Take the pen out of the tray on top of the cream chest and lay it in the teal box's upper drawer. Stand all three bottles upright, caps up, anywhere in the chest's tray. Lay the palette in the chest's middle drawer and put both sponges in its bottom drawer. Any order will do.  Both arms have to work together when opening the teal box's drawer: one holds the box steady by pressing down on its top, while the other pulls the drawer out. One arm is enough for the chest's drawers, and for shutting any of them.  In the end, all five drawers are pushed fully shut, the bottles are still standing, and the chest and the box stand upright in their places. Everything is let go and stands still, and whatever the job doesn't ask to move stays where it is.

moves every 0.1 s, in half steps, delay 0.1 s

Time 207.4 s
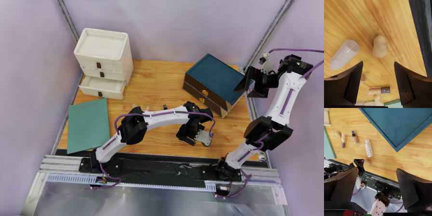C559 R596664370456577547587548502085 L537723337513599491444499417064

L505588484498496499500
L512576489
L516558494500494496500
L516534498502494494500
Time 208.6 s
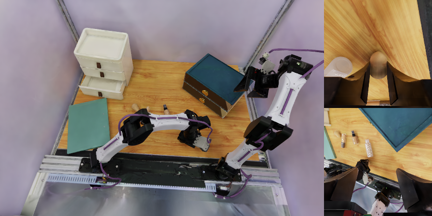C559 R596664370456577547587548502085 L538736335514599491445500416029

L498500496498500499492
L498464496
L498430496
L498396496
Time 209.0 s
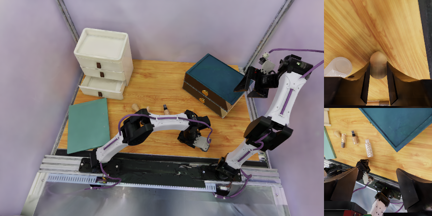C559 R596664370456577547587548502085 L537736335513599491446500416029

L499364497
L501380498
L497410498
L489442495
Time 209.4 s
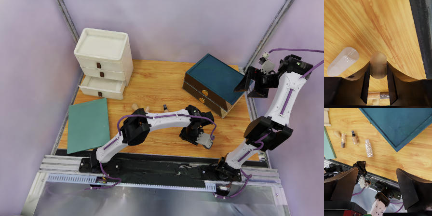C559 R596664370456577547587548502085 L539726335514599491446500416029

L492454497
L501454498
L504454500502500494490
L506456502500500493490
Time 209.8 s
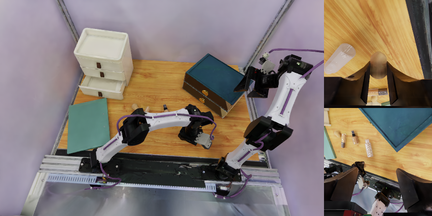C559 R596664370456577547587548502085 L537725335511599490446497416029

L507462500501500491490
L504474500
L501492498
L498508499
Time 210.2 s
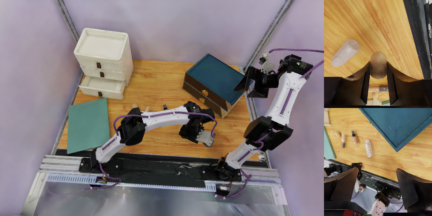C559 R596664370456577547587548502085 L538718335515598491446501416029

L498516499
L498516499
L498516499
L497516501
L497516501
L497516501
L499514502
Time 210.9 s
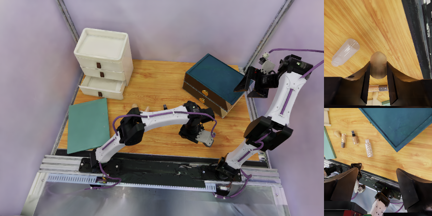C559 R596664370456577547587548502085 L537717335515598491446500416029

L500512500
L502510501
L502510501
L476504518499492497490
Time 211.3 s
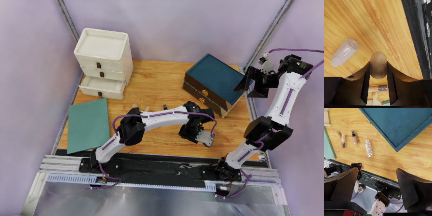C559 R596664370456577547587548502085 L537718335515598491446500416029

L452496533500482493490
L430482545499474487490
L455448547504474479490
L470422557509472468490
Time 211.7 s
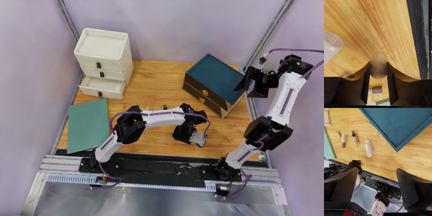C559 R596664370456577547587548502085 L527725336509599488452494413029

L474424552509472463490
L451442550505468470490
L440446552504466472490
L443444563508462469490
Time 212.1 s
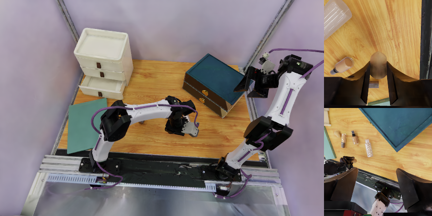C559 R596664370456577547587548502085 L519719343521598492464500407029

L448444559510464470490
L450444556510464470490
L450444556510464470490
L451450554508464472490
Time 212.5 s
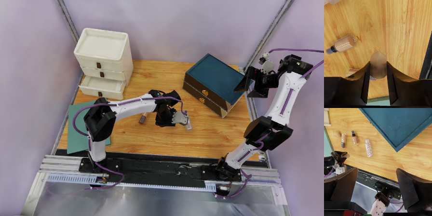C559 R596664370456577547587548502085 L508716351530595498482504402029

L445452555509464475490
L445450555510462473490
L449454550511466476490
L445452552511464476490
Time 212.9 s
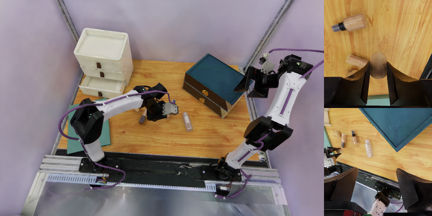C559 R596664370456577547587548502085 L497713359537593506502506400029

L445450555513464475490
L450454551512466477490
L445454552514464478490
L444452554515464476490
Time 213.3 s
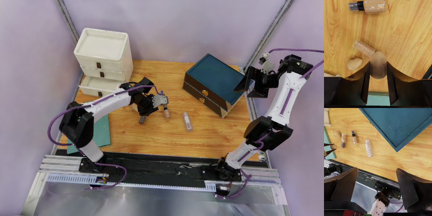C559 R596664370456577547587548502085 L487710366542590516520508402029

L449454550514466478490
L444452554517464478490
L443452556517464478490
L446456554517468480490
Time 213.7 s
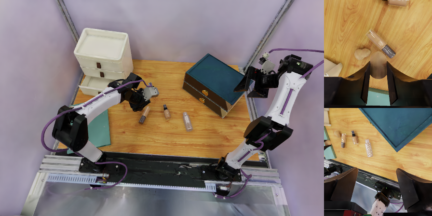C559 R596664370456577547587548502085 L477707372544586527539509408029

L440452556517466480490
L442452557520466480490
L442452553520468480490
L437450557522466481490
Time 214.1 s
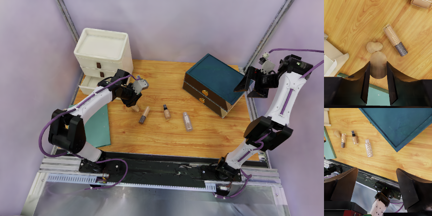C559 R596664370456577547587548502085 L466705379543582538555509417029

L436448559522466481490
L437448561524466482490
L432448561524468482490
L432446561525468483490
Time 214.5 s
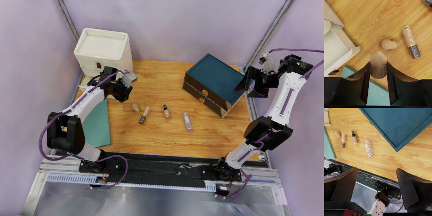C559 R596664370456577547587548502085 L455702387540577549570509429029

L428444563527468484490
L451448550525478487490
L451448550524478489490
L448448555524478489490
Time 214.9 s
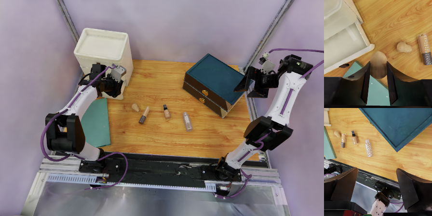C559 R596664370456577547587548502085 L444699393536572560580509441029

L431446563525474487490
L438448560524476489490
L439448565525478490490
L440444571528480490490
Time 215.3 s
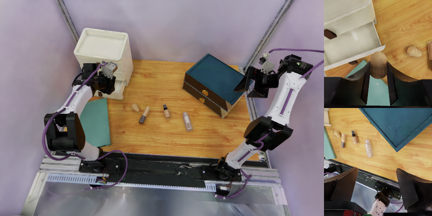C559 R596664370456577547587548502085 L435698398531568566587508452029

L427438579533478490490
L435438572530480493490
L435448572529482495490
L436454573529484495490
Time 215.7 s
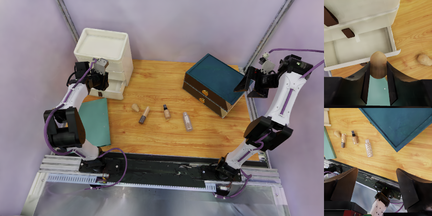C559 R596664370456577547587548502085 L425697404526563573592506462029

L423462579529482495490
L431462570528482497490
L434468569530484498490
L437472571532486499490
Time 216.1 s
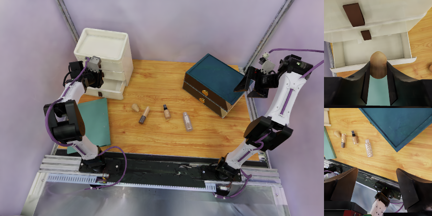C559 R596664370456577547587548502085 L415700411521559578595505470029

L425480575532484499490
L432482565526486500490
L438490563526488500490
L444492564528490501490
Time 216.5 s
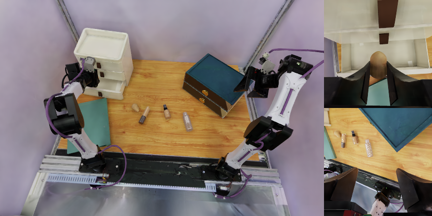C559 R596664370456577547587548502085 L407706417517556581597504478029

L440500571532488502490
L449490557528490501490
L465496547521494501490
L481494537513498501490
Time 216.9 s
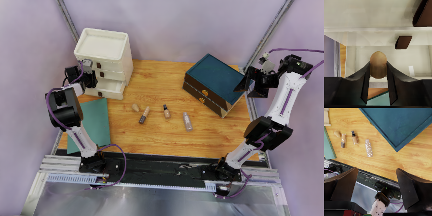C559 R596664370456577547587548502085 L400713422514552584598503483029

L488498533511500502490
L488506530507498500490
L489498531507498500490
L488486533511498502490
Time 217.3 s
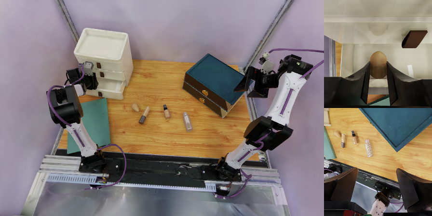C559 R596664370456577547587548502085 L400720423514554583598501483029

L487476535512500503490
L489480531511500502490
L490484530508500503490
L490488527508498503490
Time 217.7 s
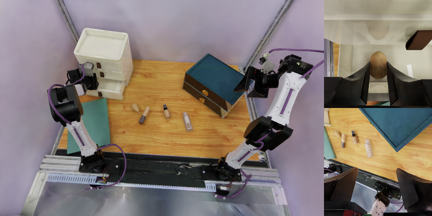C559 R596664370456577547587548502085 L400722424515554583598500482029

L492486523508498503490
L491488521506498502490
L490490520
L490490520
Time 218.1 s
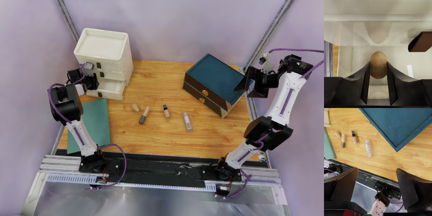C559 R596664370456577547587548502085 L399723425515554583598500482029

L493486519
L493484519506498502490
L493480519506498502490
L491480518506498502490
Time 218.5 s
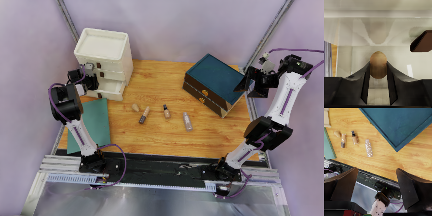C559 R596664370456577547587548502085 L399724425515554583598500482029

L491480518506498502490
L492480516506498502490
L494480513505498503490
L496484509
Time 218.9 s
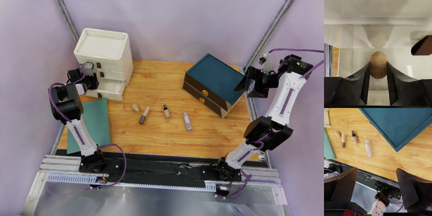C559 R596664370456577547587548502085 L399724427515553583598500483029

L497490505
L496492502
L494494501
L496494502
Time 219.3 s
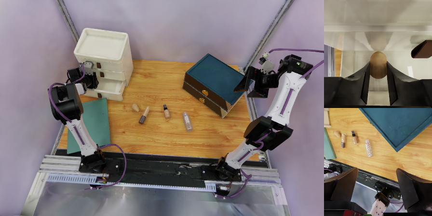C559 R596664370456577547587548502085 L398723427514553584599500483029

L497494501
L497494501
L500494500
L500494500
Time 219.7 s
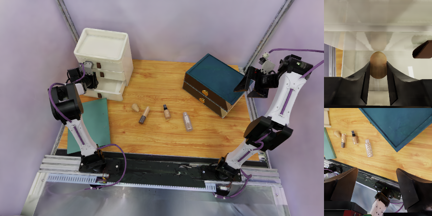C559 R596664370456577547587548502085 L398723427513553584599501484029

L500494500
L500496500
L500494500
L502496501
L500496500
L500496500
L500496500
L500496500503502499514
L500496500503502499513
L500496500502502501511
L504496500
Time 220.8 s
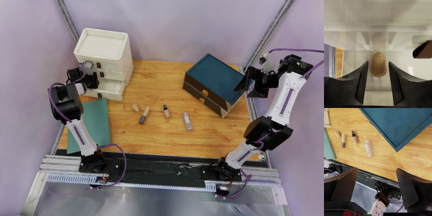C559 R596664370456577547587548502085 L398723427513553584599501484041

L504496500
L502496501
L500450486511500502500
L498404473517498506500
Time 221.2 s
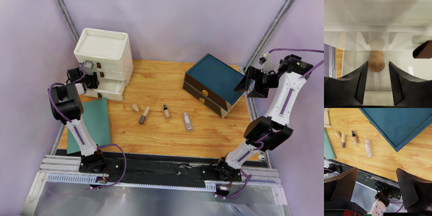C559 R596664370456577547587548502085 L398722427513553584599501484041

L496402450509488497500
L489422436497478486500
L499476423475470472500
L514532409457466460500
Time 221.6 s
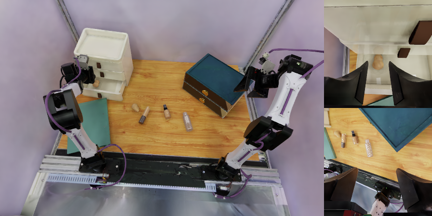C559 R596664370456577547587548502085 L398702424510542590599505487041

L543564407445468455523
L565566406444470454523
L556558424452474464517
L568550427454476468500
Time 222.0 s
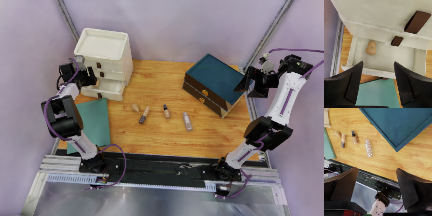C559 R596664370456577547587548502085 L402701414507554584599487500064

L569548426453476470500
L559548431455476474500
L564544427454476475500
L563542424453474477500
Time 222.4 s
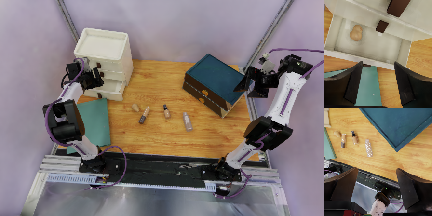C559 R596664370456577547587548502085 L412702408509564576597475509064

L558538428455476478500
L564532427455476481500
L565528425454476482500
L564524427455476485500
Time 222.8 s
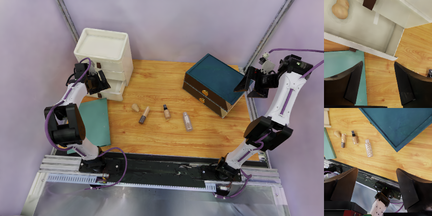C559 R596664370456577547587548502085 L423704400511574566593468520064

L567518429454476490500
L565514428455476492500
L567512426454474497500
L543514437463478498500
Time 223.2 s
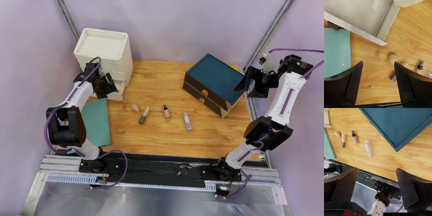C559 R596664370456577547587548502085 L435705392513583554589466530064

L543518440462478504500
L547522442460476507500
L560524441457476511500
L567546460455474514500
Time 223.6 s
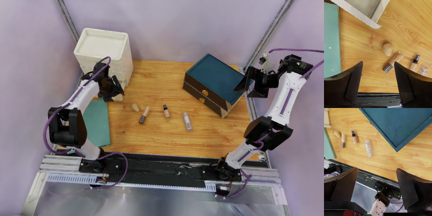C559 R596664370456577547587548502085 L445704386512589544586469539064

L555572474452468519500
L539586487453466522500
L525584495459466523500
L511570498467470522500
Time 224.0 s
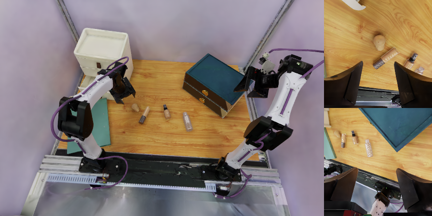C559 R596664370456577547587548502085 L458709385507595531584478550064

L503556499473474520500
L497550498475478520500
L494548491477482521500
L491546487478486519500
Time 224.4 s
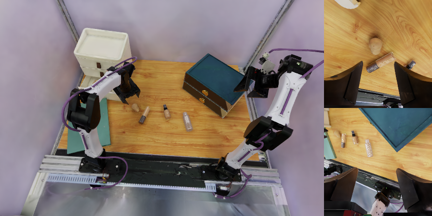C559 R596664370456577547587548502085 L462714389501597525579484559064

L489544484478488519500
L489542484479488518500
L490542486479490518500
L491544485479490518500
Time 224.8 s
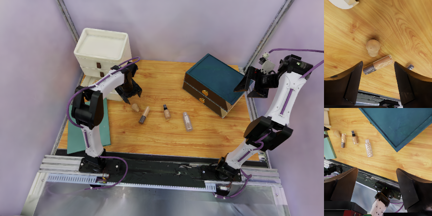C559 R596664370456577547587548502085 L463717390498598522577487563064

L488540482481492519500
L484536478482494517500
L480532475482494517500
L480530475483496515500
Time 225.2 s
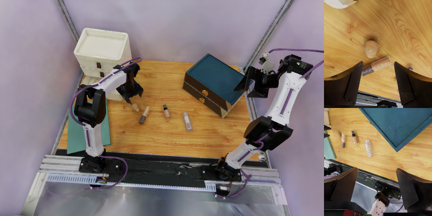C559 R596664370456577547587548502085 L465718391497598520576489564064

L479530477483496515500
L480530475483496515500
L482528476486496515500
L486518481488498511500
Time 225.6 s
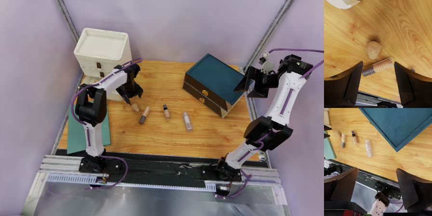C559 R596664370456577547587548502085 L463720390494598517575494566064

L492506490494500506500
L496500495
hold
hold
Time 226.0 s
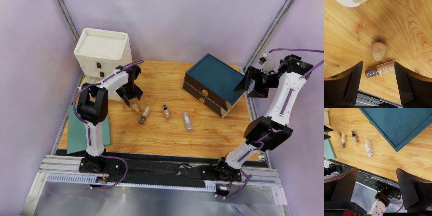C559 R596664370456577547587548502085 L462722388490599513575499566064

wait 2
L503524502501504498500
L504550500503506499500
L506574499500510500500
L507592497499512502500
L506580502500512500500
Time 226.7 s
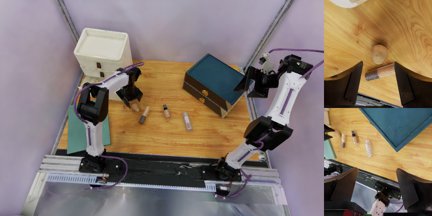C559 R596664370456577547587548502085 L462727388490599513575499566064

L507562504503510499500
L504536505504508498500
L504520505504506498500
L503516499501506498500
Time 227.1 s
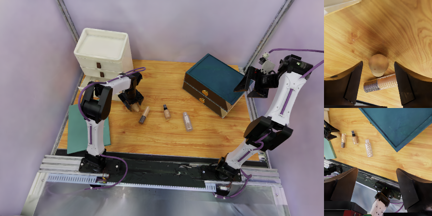C559 R596664370456577547587548502085 L463734388490599513577499564064

L500516496
L500516493497506501460
L500516493497506501460
L500514493497504501466
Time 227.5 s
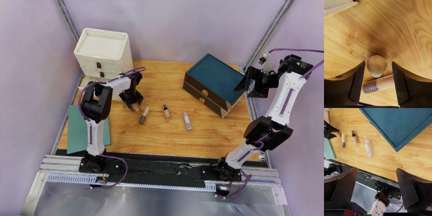C559 R596664370456577547587548502085 L463735389490599514577498563042

L500512493498504499491
L500508493498502499491
L500504493497502501492
L500468493
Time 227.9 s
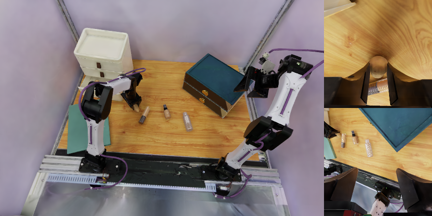C559 R596664370456577547587548502085 L463736389491598515578498562029

L500434493
L500400493
L502368497
L504382505507500497490
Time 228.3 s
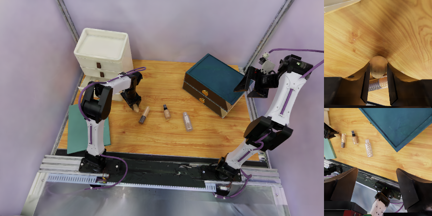C559 R596664370456577547587548502085 L462733387489599511579502562029

L503404502508498495490
L499434497507498497490
L501452498
L503456507507498497490
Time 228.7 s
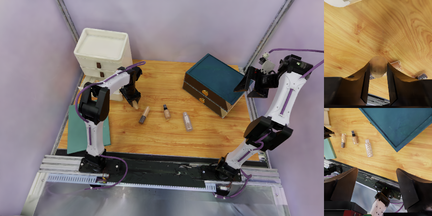C559 R596664370456577547587548502085 L462725387489599511579502561029

L505456510509498497490
L507458512510498495490
L505466510509498497490
L503478507507498497490
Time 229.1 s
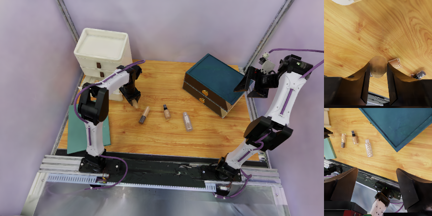C559 R596664370456577547587548502085 L463721388490599512579500561029

L502496504
L500508500
L501510498
L501510498
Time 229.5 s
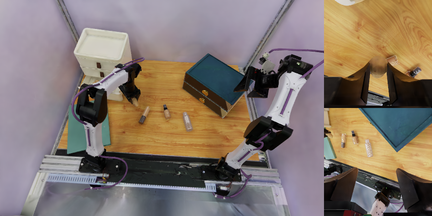C559 R596664370456577547587548502085 L463718388491598515579498561029

L499510497
L499510497
L498510496
L498508496
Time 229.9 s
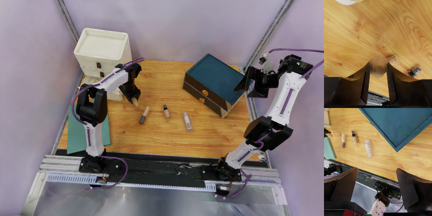C559 R596664370456577547587548502085 L463718388491598515579498562029

L498508496
L498508496
L472498506505502496490
L446486517513506491490
L425472528522508488490
L437458538526508488490
L441442548535512489490
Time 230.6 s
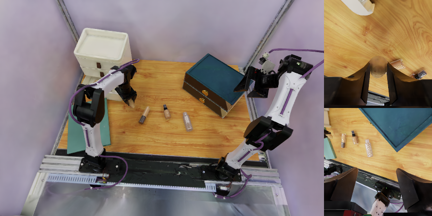C559 R596664370456577547587548502085 L456720388492599515578497563029

L444444550539518492490
L435450546539520492490
L444456542532516495490
L440452549537516498490
